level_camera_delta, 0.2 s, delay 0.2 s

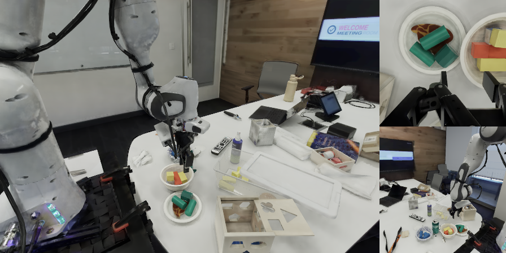R -24 475 576, -4 100 -7, -33 6 94, 50. Camera 636, 0 46 89, 100 0 0

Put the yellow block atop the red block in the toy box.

R452509542502511494499
